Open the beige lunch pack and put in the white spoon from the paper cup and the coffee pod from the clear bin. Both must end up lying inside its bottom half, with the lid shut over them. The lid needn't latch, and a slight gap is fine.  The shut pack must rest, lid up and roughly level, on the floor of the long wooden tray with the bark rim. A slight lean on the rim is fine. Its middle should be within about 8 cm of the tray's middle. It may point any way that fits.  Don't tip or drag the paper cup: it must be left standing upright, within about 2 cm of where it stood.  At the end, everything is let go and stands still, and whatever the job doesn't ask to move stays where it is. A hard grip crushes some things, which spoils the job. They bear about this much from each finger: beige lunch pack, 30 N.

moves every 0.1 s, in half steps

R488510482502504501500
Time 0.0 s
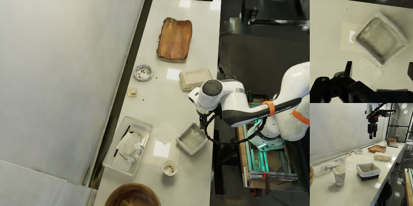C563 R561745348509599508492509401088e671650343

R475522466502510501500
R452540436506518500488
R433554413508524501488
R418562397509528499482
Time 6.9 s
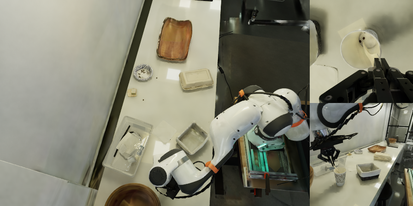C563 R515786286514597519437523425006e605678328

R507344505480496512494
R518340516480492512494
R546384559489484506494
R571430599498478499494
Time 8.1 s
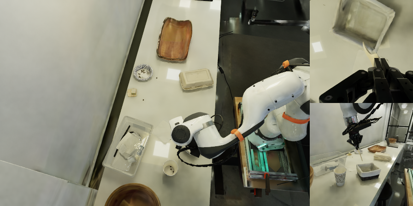C563 R540765330516595527460531414006e637655341

R582500642511466500494
R582500640512466498494
R581500639512466498494
R579500639512466498494
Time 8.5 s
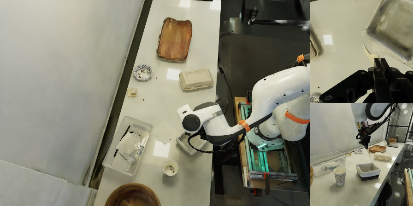C563 R552766351516592537473540412006e647651343

R579500639510466497494
R578502636510466497494
R578502636510466497494
R576502633510464497494
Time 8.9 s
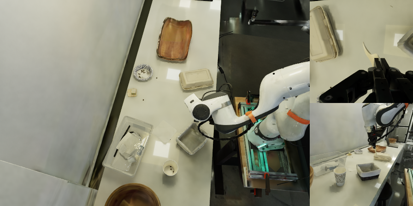C563 R562768370516588545484547413006e656650344

R577500631510464497494
R575500631510464497494
R576500629510466497494
R574502628510466497494
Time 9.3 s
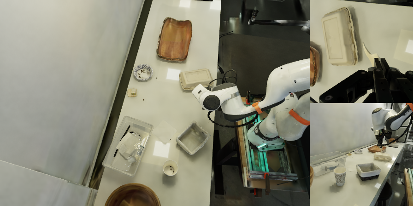C563 R576769394513583554500555416006e666649345

R564516611510468497494
R554530597512470498494
R530554555515476500494
R508572523516482502494
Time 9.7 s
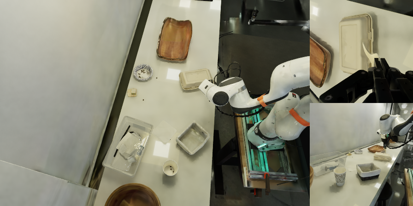C563 R585774410509577563511562423006e668649345

R488588493515488506494
R472598478515492506494
R466598476512494507494
R466594478510496506494
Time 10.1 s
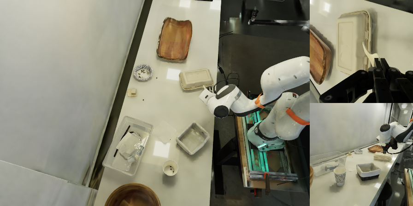C563 R585786407505571571513570430006e657650348

R468566488507498505494
R470538495
R472514500
R475502503
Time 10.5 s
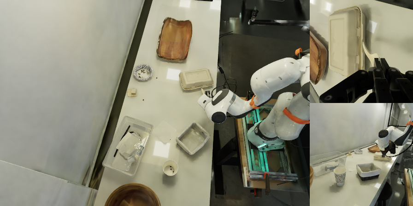C563 R584793406505569572512571431006e648651351

R480498503
R482498502
R487500499
R492502499
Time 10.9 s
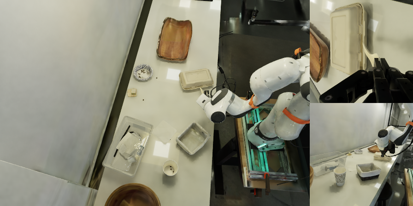C563 R582793407504569572512572431006e647652351

R494502498
hold
hold
hold
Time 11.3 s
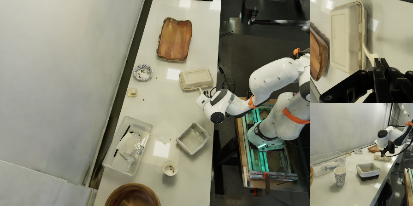C563 R581793406503569572512572431006e647652351

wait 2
R500504506
R496508511
R493512517502502501494
R492516520
R493518523503502499494
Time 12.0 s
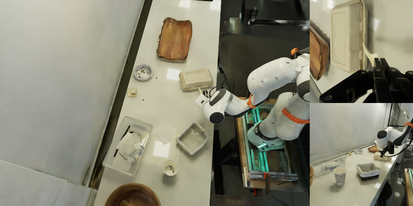C563 R580794407503568573511572432006e645652352

R495520524
R498518523
R499518523
R501518524
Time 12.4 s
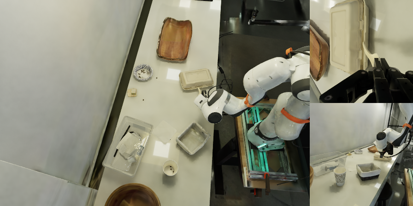C563 R579796410503567574512573433006e641654353

R501518526
R499524536
R497532546494502500494
R494540554492502499494
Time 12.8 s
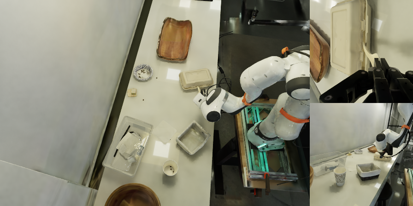C563 R579798414503567574512574433006e637655356

R492546557489502500494
R492546553489502500494
R493544545491502501494
R493530534487500499494
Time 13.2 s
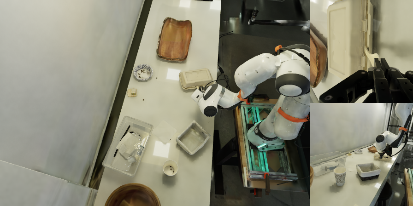C563 R578804421504568573512572432006e633658360

R493518523481500499494
R495498517471500497494
R498482516464498494494
R500470515458498492494
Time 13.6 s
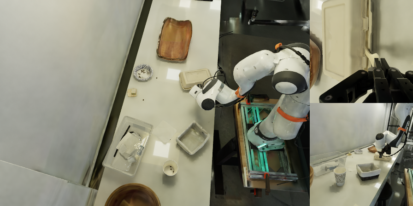C563 R576804424506575565512564424006e633658363

R503464514454498492494
R504464512451498494494
R505466510451496494494
R505468510452496496494
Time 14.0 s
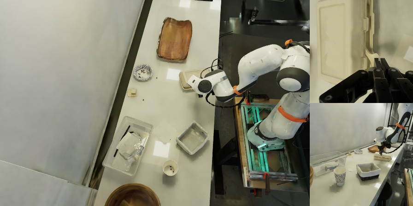C563 R576799427511587547514546412006e638656363

R504472512454494497494
R500474517454494497494
R498476523454494497494
R495480528455496495494
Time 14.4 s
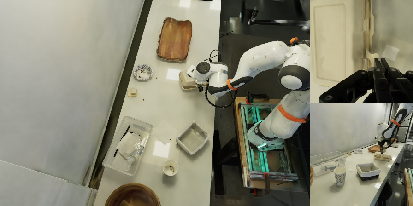C563 R576796430514595527514525404006e640656365

R493484534457496494494
R488488542457494494494
R484492547457494496494
R480496550457496496494
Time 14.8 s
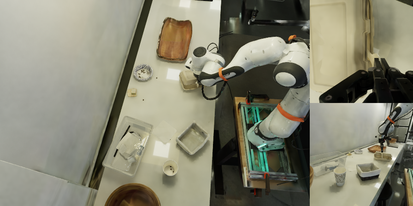C563 R576793434518598510515507401006e638658368

R479498552456496498494
R479500548462496498494
R479500543466496499494
R479500531475496503494
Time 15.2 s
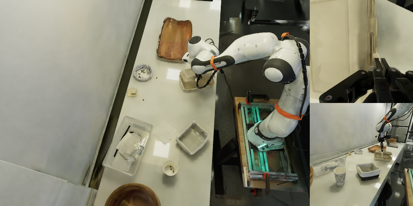C563 R576793441523597491515487402006e633663376

R481500521483496504494
R484498513491498507494
R486498509493498508494
R489498506494498509494
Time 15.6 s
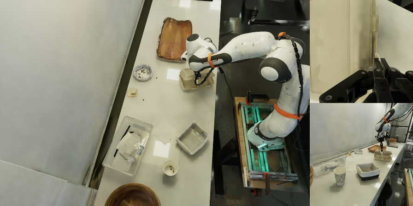C563 R575793442523596488515484403006e631665379

R489498506494498509494
R491498507495498507494
R494500504
R497500503
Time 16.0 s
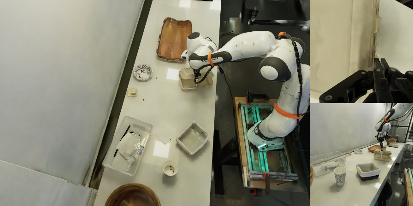C563 R574793443521597486516482403006e631665380

hold
hold
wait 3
R499500491510502497494
R497500481519506495494
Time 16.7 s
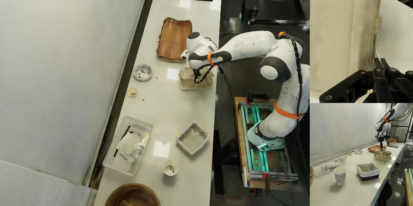C563 R573793443520597486517482403006e631665379

R495504470533508492494
R495504459547512489494
R501508455556512488494
R506512457561514487494
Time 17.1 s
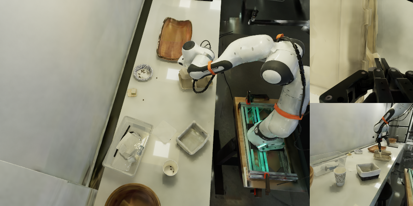C563 R570794438526597500513496401006e630664375

R513518467560514489494
R520522478560514489494
R525526491560514489494
R530530501562516490494
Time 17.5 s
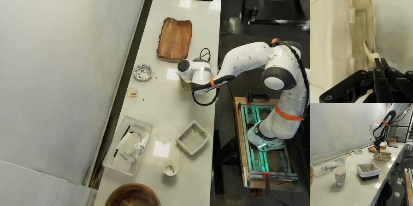C563 R570798433535590527507527404006e626663369

R527534508559516491494
R523536513559514491494
R525538523560514489494
R531542531561514487494
